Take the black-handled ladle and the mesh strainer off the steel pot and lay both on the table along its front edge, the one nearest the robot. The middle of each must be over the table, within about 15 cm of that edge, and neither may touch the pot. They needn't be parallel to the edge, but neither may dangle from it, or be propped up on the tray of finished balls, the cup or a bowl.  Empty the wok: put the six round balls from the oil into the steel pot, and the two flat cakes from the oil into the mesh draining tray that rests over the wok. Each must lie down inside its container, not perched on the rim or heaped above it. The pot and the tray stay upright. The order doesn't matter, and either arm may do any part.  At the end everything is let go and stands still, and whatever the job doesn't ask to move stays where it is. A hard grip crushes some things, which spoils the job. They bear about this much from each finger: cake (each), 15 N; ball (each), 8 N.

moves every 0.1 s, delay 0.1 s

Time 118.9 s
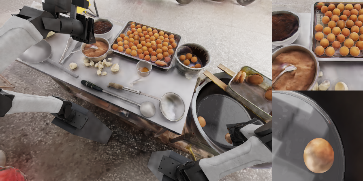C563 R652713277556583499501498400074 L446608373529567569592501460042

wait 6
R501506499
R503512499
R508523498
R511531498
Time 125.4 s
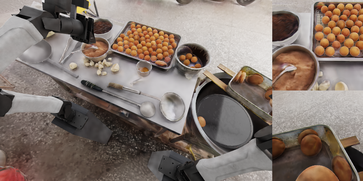C563 R684647312576550542547502412066 L446608373529567569592501460042

R526558542497492499500
R521557533498495500500
R520547528499497499500
R516533522501498498500
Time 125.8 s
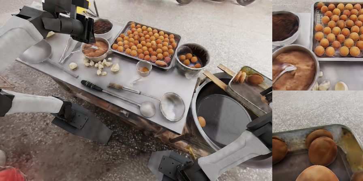C563 R693667324572551546554500416066 L446608373529567569592501460042

R514524518501498497500
R509518514501498497500
R507516512
R504513510
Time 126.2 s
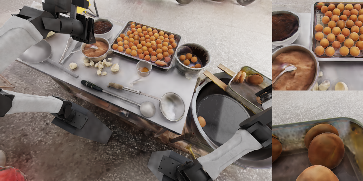C563 R698677328573551547554500416066 L446608373529567569592501460042

R503510510
R501505508
R499501507
R498498507
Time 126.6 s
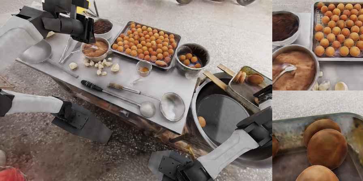C563 R699681329573550547554500416066 L446608373529567569592501460042

R499498507
R499498507
R499498507
R498499506
R498500504
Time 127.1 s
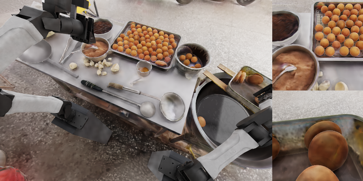C563 R699681330573550547555499416066 L446608373529567569592501460042

R499501502
hold
R501501499
R502500499
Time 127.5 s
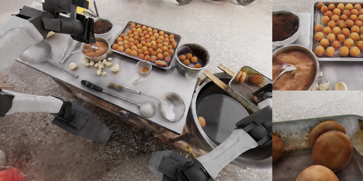C563 R698681331572550548556499417066 L446608373529567569592501460042

R502500499
R502499499
R502498499
R501498500
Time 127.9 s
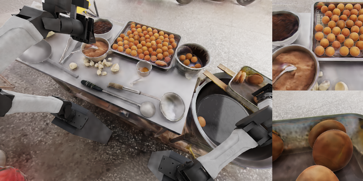C563 R698681331572550548556499417066 L446608373529567569592501460042

R501498500
hold
hold
hold
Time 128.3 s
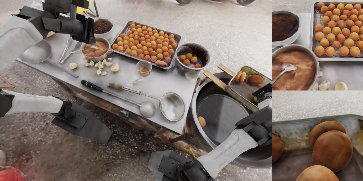C563 R698681331572549548556499417066 L446608373529567569592501460042

R500499500500501500514
R500499500500501500509
R500499500500501500507
hold
hold
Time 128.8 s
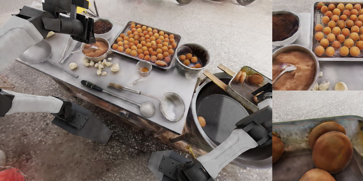C563 R699681331573549548556499417074 L446608373529567569592501460042

hold
R501489500
R502478501500500500500
R500463500
R496450499
R484438495
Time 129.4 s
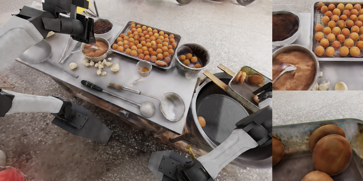C563 R699679331572549548556499417074 L446608373529567569592501460042

R475425491
R458425485499502503500
R447430482499503506500
R434447476496506513500
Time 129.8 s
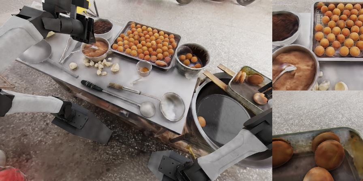C563 R691662327571552547555499417074 L446608373529567569592501460042

R425464471493508519500
R419482465490510526500
R413496460487512531500
R409510456485514536500
